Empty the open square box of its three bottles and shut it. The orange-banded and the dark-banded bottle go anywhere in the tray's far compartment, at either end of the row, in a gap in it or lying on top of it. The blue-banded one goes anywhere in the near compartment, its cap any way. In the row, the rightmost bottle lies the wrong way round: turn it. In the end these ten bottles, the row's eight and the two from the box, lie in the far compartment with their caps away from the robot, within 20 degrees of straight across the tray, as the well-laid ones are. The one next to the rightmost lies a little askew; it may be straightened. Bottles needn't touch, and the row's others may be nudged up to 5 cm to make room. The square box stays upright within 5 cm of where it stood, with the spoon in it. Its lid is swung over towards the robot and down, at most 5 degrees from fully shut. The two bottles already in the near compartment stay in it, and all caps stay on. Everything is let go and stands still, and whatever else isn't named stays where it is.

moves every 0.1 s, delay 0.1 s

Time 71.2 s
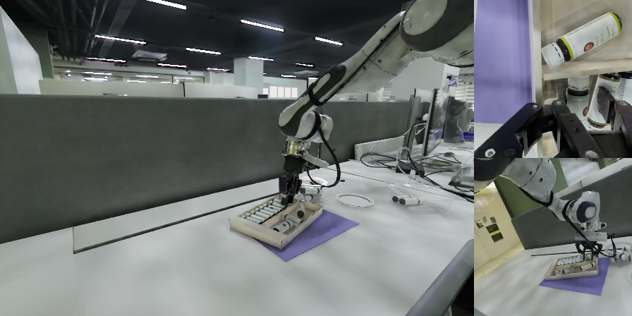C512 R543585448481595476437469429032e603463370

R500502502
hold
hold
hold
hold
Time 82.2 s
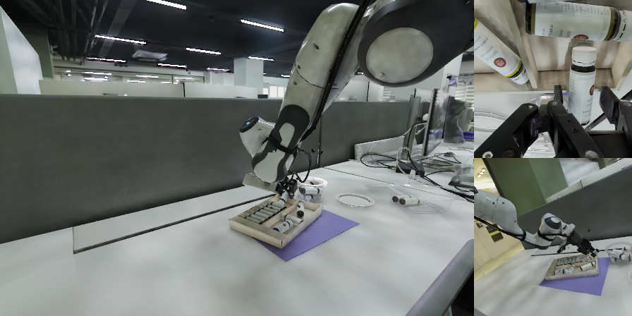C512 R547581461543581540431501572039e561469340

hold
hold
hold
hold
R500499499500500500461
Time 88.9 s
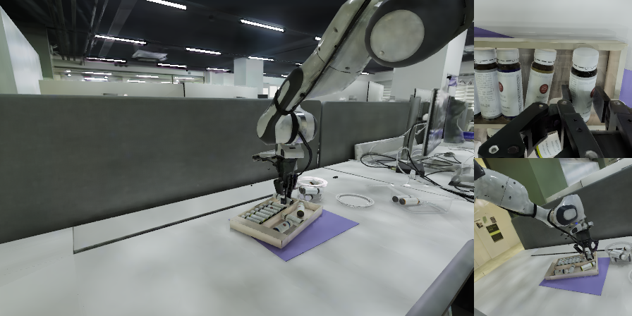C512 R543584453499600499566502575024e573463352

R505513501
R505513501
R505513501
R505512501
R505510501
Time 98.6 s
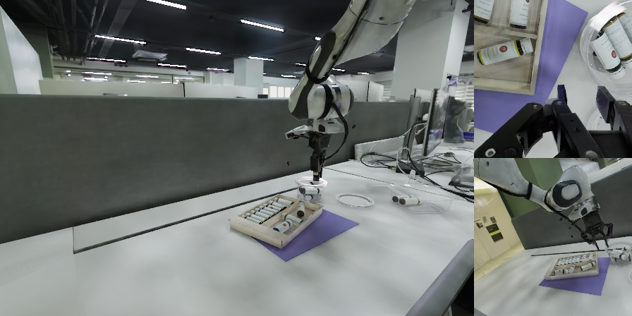C512 R579563455504600509548490587032e584440347

R591494481505478497500
R590492482505478497500
R588493483505478498500
R585493484505477499500
R584494486505477500500
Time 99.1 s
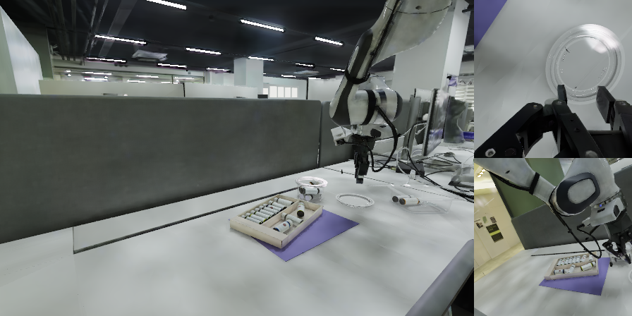C512 R619564452506598518523481595032e600431349

R583494488506478501500
R583494489507478501500
R580494490507478501500
R577494491507479501500
R562497494506482501500
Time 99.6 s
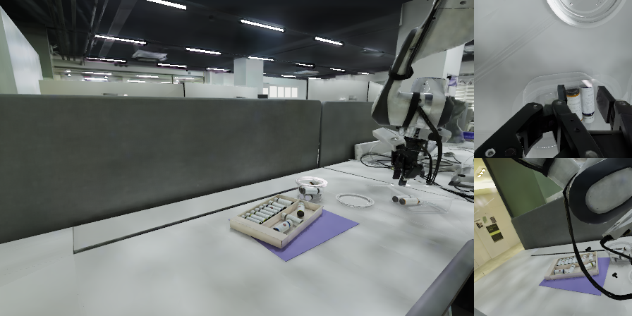C512 R650564450501597526503474597032e617428352

R549500497505484501500
R527505502503488500500
R512509507503491500500
R501510510502494500500
R497512510501495500500
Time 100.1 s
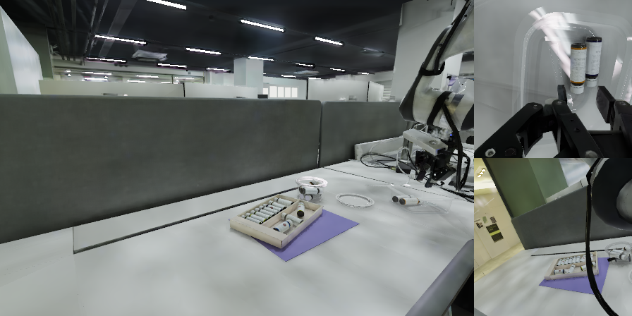C512 R663565448496595530493470595032e629428353

R499510508500496499500
R501507507500497499500
R503505506
R503503506
R503503505
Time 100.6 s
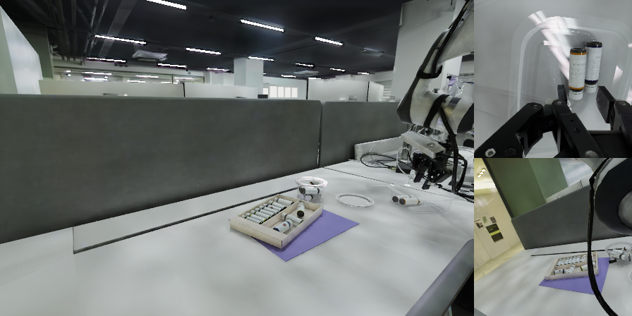C512 R662567449496595530492470595032e630429354

R502503505
R502503504
R502503503
R501502502
hold
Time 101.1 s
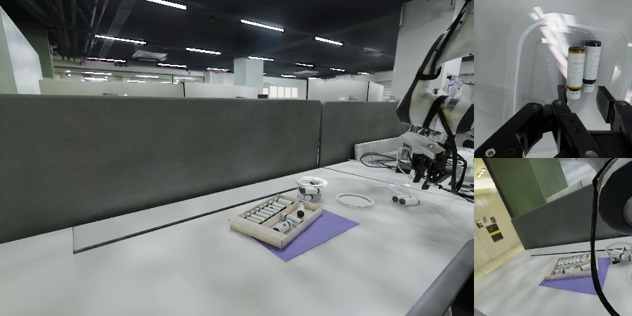C512 R663568451496595530489470595032e630430355

hold
hold
R499499499
R499499499
R499499499
R499499499
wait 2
R499504503
R499510507
R499519510
R500528513501501499500
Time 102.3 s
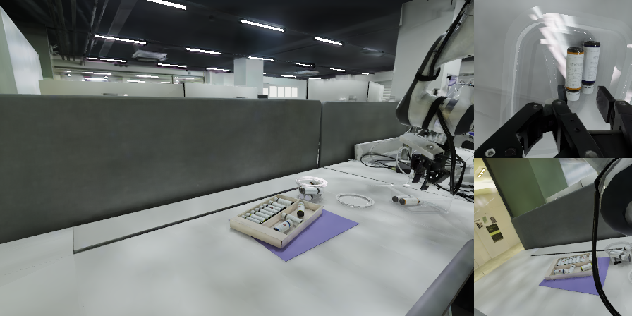C512 R662569452496595530490470595032e630432357

R501534514
R502536514
R503533514
R503529514
R504523512
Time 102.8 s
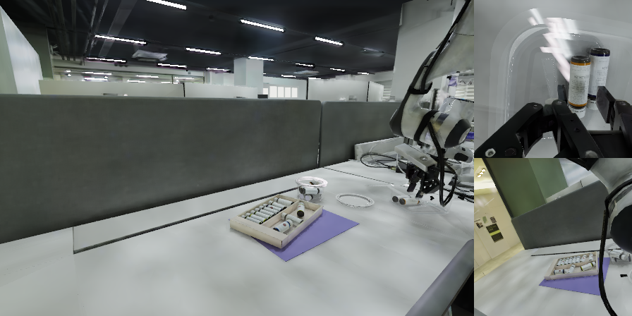C512 R661580454496595530490470595032e632438362

R503518511
R503513509
R503510508
R503507506
R502505503
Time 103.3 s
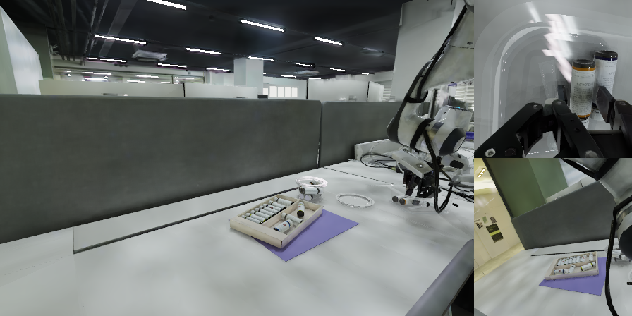C512 R662584456496595530490470595032e632442365

R502503502
R502502500
R501502499
R501502498
R501502498
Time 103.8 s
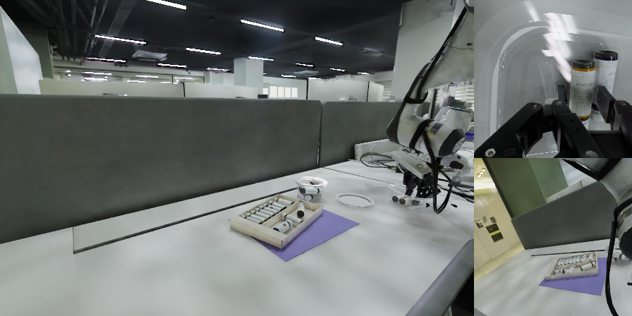C512 R662585457496595530490469595032e633443365

R501502498
R501502498
R502502498
R501503498
R501502498
R501502498
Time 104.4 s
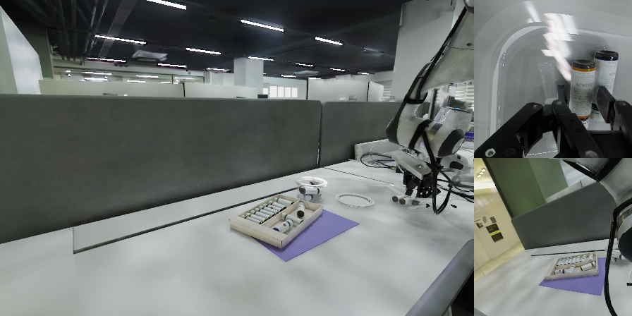C512 R662585456497595531490469595032e633443365

R501502498
R501502499
hold
hold
hold
R500501500499500500468
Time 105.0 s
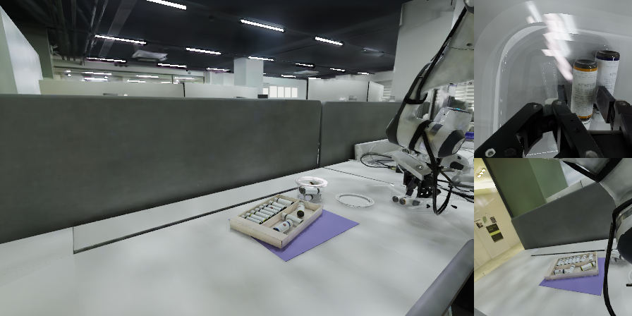C512 R662585456497595531490469595032e633443365

R500501500499500500468
R500502499499500500470
R500503497499500501478
R500503497499500501478
R500503497499500501478
R500503497
R500503497
R500503497
R500503497
R500503497
R500503497
R500503497
R500503497
R500496493
R500490489
R500471484497500500490
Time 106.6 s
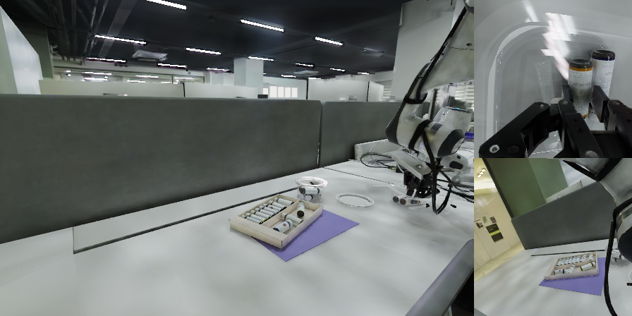C512 R662584457497595531490468594022e632442364

R501452480495500500490
R494430480487497499490
R483412484481495499490
R455421486482485498490
R432439486487476498490
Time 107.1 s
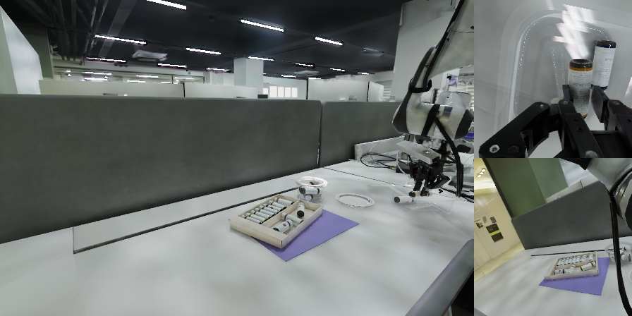C512 R659567450498599512479487597022e624434358

R416464487493468499490
R412482485496463499490
R411489485498460499490
R412489486499458499490
R413487488500457499490
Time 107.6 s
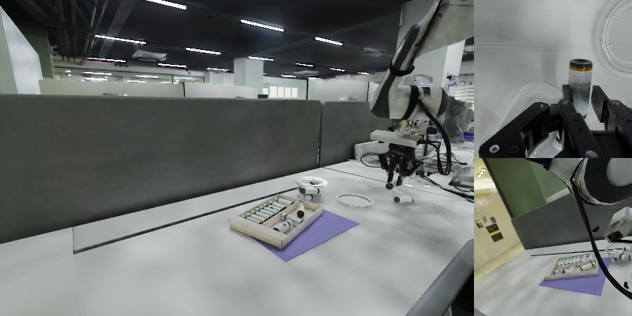C512 R631565446496600504442495581022e615428352

R413484490501457499490
R414483491501457500490
R414483491502456500490
R414484491502456499490
R414484492502456499490
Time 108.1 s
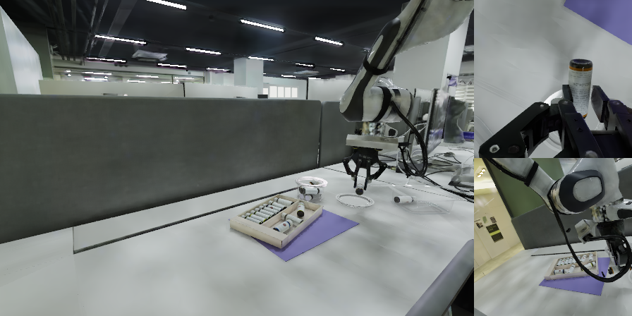C512 R598567440495600500408496539022e608427349

R414484495502457499490
R413485497502457499490
R414487499502457499490
R414490500502457498490
R413492501502457498490
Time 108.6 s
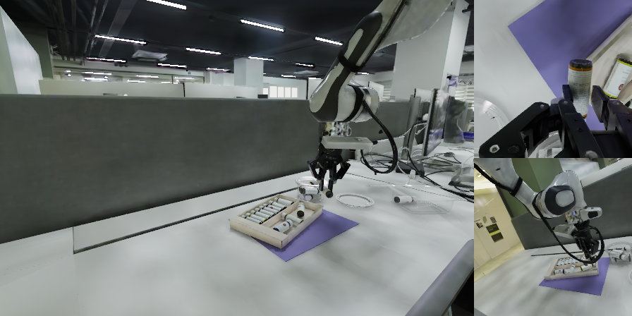C512 R567566435496600498401496487022e601429348

R412493502502456498490
R413493503502457498490
R414493504503458498490
R425497506503464499490
R436501507503469499490
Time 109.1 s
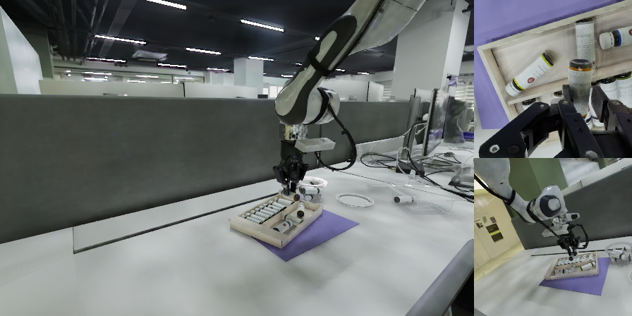C512 R534568430499600498423498436022e592437350

R456505510502479499490
R471507511502486499490
R482504512502492499490
R488499512503495500490
R489492511503496500490
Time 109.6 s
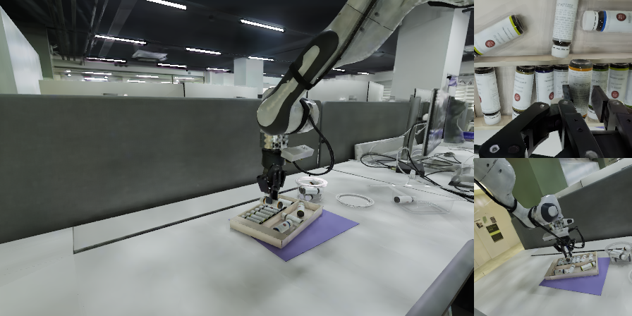C512 R527575430500600497432498427022e588443352

R489487510503497500490
R489485510503497500490
R489484509503497500490
R490485508503498500490
R490485507503498500490
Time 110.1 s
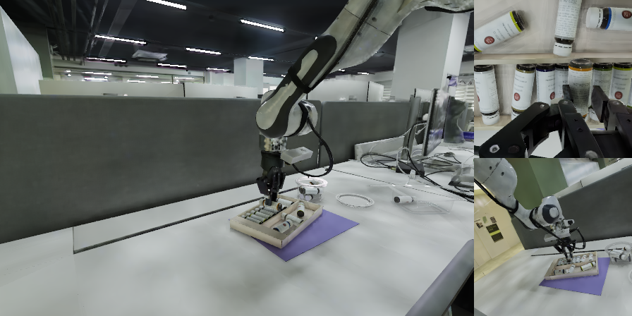C512 R526575431500600498433499425022e587444353

R492487505
R495490502
R498493500
R501496499
R502497498
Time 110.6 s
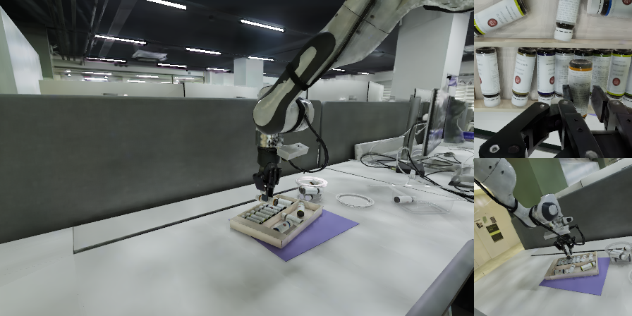C512 R524572433500600500435500424022e587444353

R502498498
R502499498
R502499498
R502500498
R502500498
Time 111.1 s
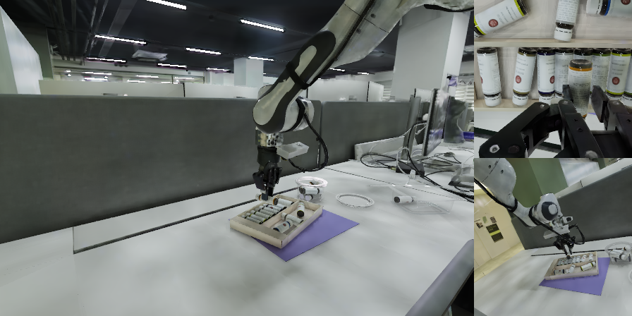C512 R524572433500600500434500425022e587444353

R502500498
R501500498
hold
hold
hold
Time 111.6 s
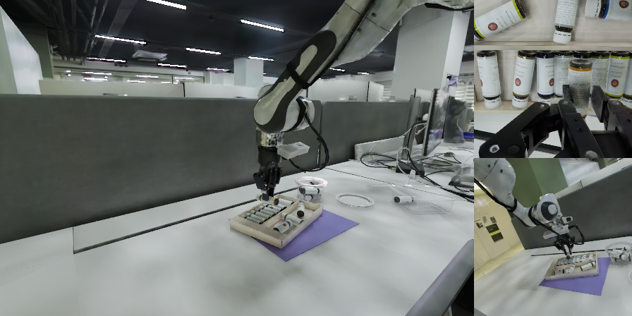C512 R525572432500600499434500425022e587444353

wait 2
R498505503
R497509505500499501490
R497515505
R496520506
R496522506
R495522508
R494518510
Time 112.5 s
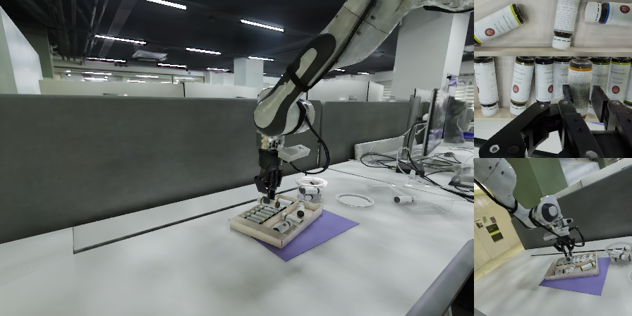C512 R526575431501600498434499425022e587444353

R493515511
R493512510
R494510510502499502490
R494509509
R495508508
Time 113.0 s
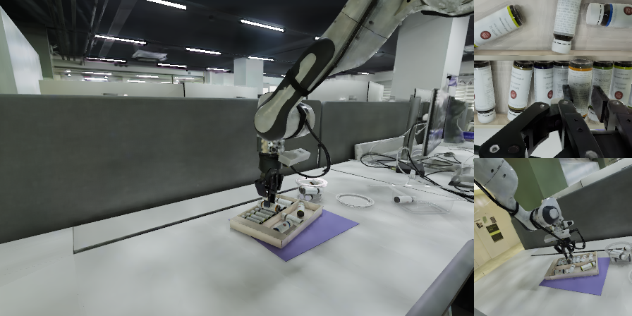C512 R526577431501600498434500425022e586446354

R496508507
R496508506
R496508506
R496508506
R496508506
R496508506
R497507505
R498506504
R498503504
R498501503
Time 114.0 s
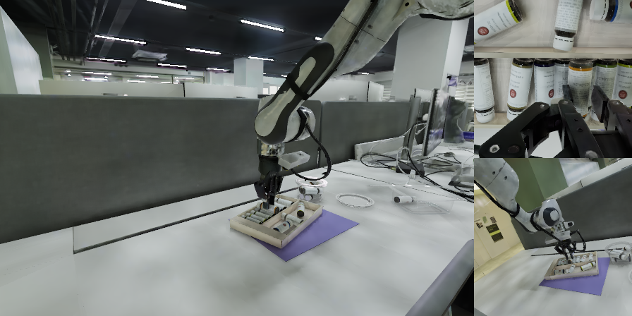C512 R525579432500600500434500425022e586447354

R499501503
R499501502
R499501502
hold
hold
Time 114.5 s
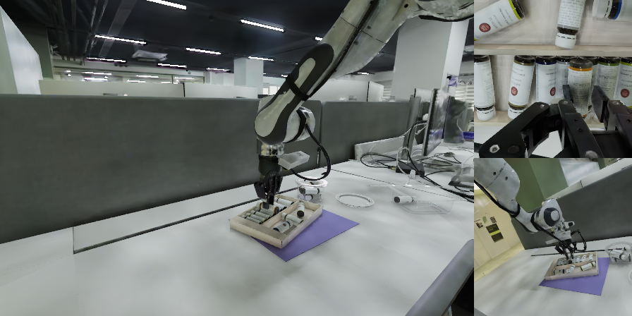C512 R525579432500600500435500424022e586447354

hold
hold
hold
R500500499499500500514
R500500499499500500511
R500500499500500500511
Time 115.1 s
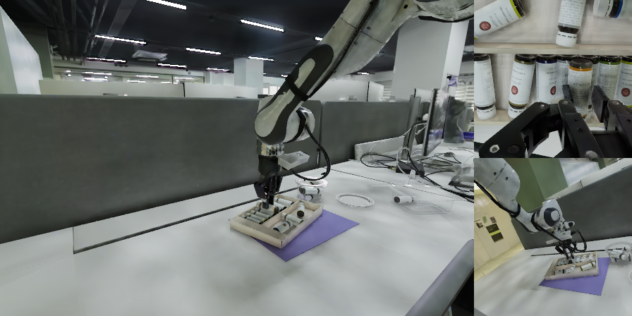C512 R525579433500600500435500424030e586448355

hold
R501498499
R501498499
R501498499
R501498499
R501498499
R501498499
R501498499
R501498499
R501498499
R502491498
R503484496
R504465497500500499540
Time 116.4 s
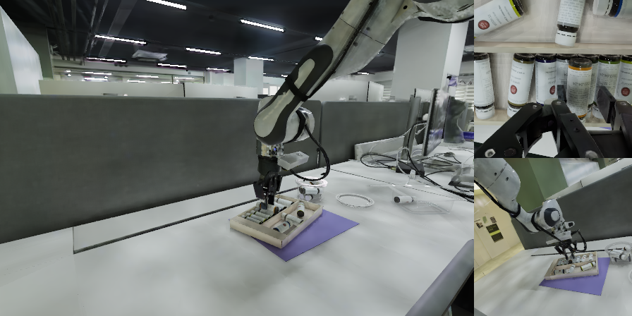C512 R524578433499600500435500424033e586446354

R505448497499500499540
R528441506502503496540
R551439515504506493538
R577454523507510489530
R591469527508512487520
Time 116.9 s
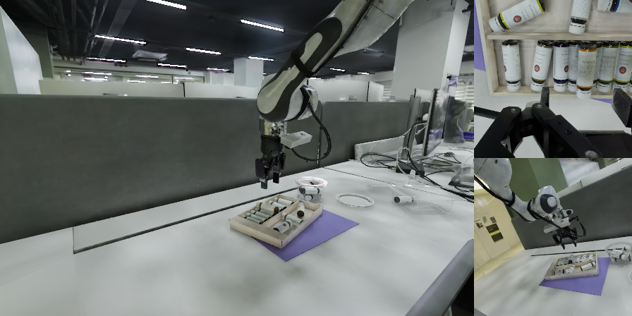C512 R536558441504600508432508427076e591437350

R596483528509514486511
R594490528509514486500
R590493531510514487500
R587495534510513487500
R584497537511513487500
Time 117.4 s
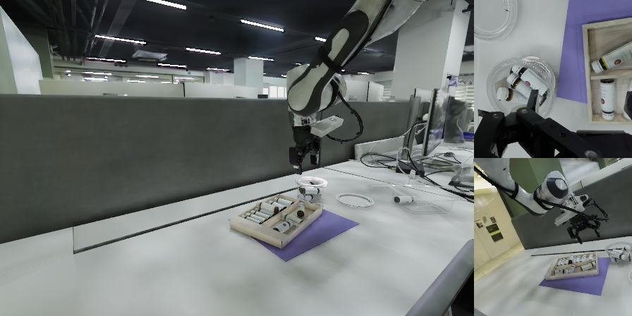C512 R568554454521596515425526440083e596433349

R583500540511513487500
R581506543511513487500
R580512547510513486500
R578518552510513485500
R577521558510512485500
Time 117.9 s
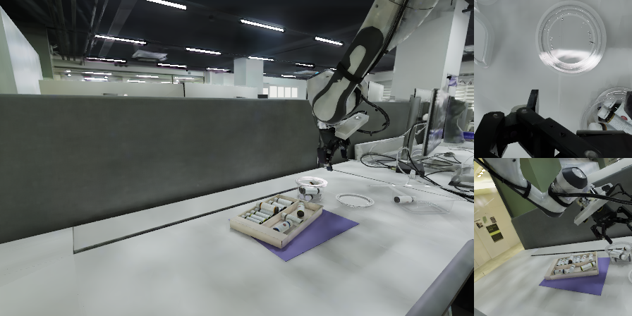C512 R604554468542589520422546457083e598439355

R576524561510512484500
R577526563510512483500
R570525559509511484500
R562524555507510484500
R546518545505508487500
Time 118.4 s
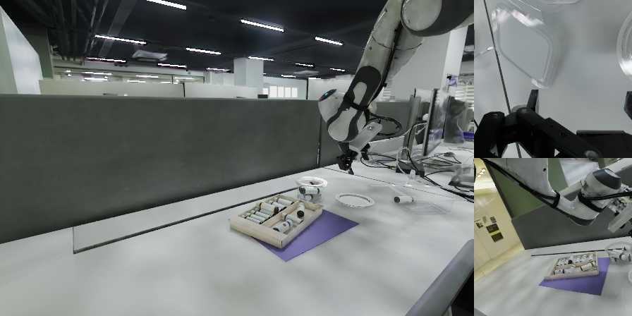C512 R630562484557580521426560471083e599452364

R532513537505506489500
R520508529504504491500
R513504523503504493500
R507501517503503494500
R504500513502502496500
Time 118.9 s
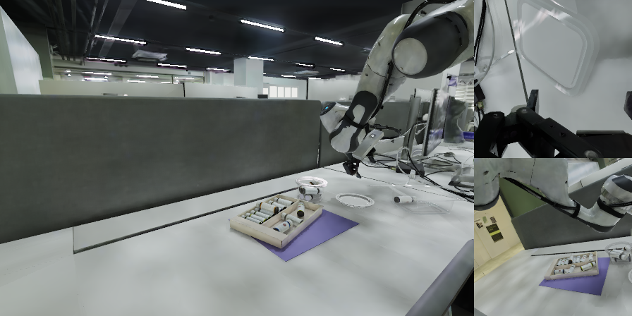C512 R639566492564574520430567476083e601465371

R502500509502502497500
R501499507502502497500
R501499505501502497500
R500499505501502497500
R500500505
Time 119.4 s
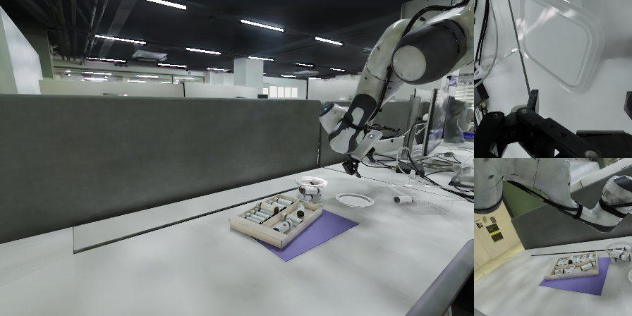C512 R640565494565573520430568477083e602468371

R500501504
R501501502
hold
hold
hold
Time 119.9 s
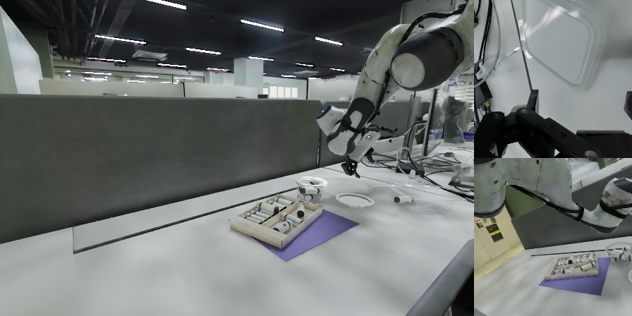C512 R640566495567572520431570479083e602470372

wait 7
R503503496499500499500
R507508494499500497500
R516518489498500492500
R523528485498500488500
R528531487498499485500
R528530490498499484500
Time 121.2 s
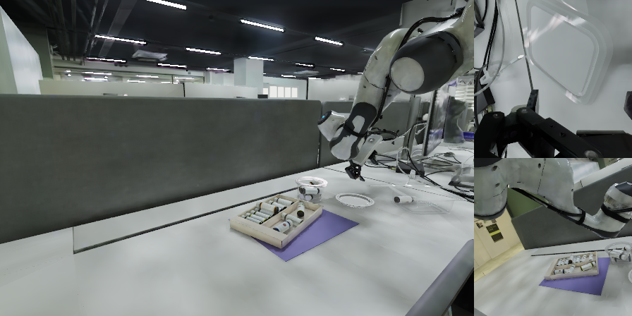C512 R647572491574565518439575476083e601474373

R526523496499498485500
R524516501500497486500
R520508506500497489500
R518504508501497491500
R513501509501498494500
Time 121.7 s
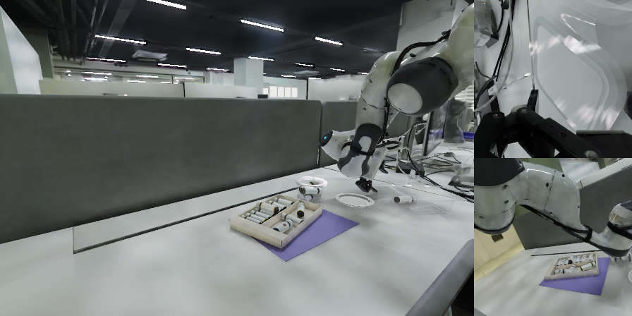C512 R656578489581556518449582474083e601481373

R509500508501498495500
R504496507504500494500
R501492506507501493500
R499488504512504491500
R497486501515505489500
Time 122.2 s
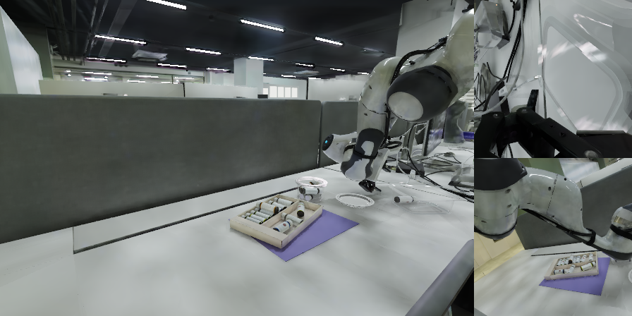C512 R659575490585549519454587481083e599484373

R495484499521508490500
R495483497525509492500
R496482493528514495500
R498481488529518497500
R498480483531524501500
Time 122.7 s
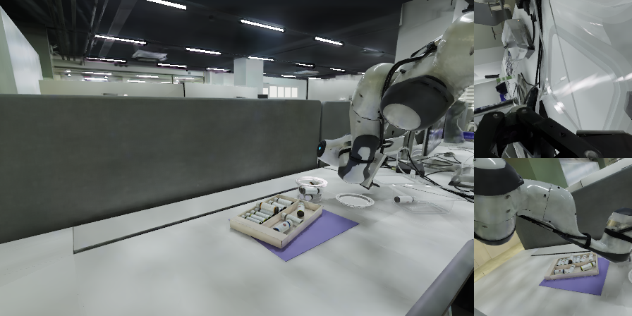C512 R658569488591537519460591512083e595486371

R496481481532529504500
R493483481533531509500
R491486482534531513500
R491490481534529518500
R492492479535528522500
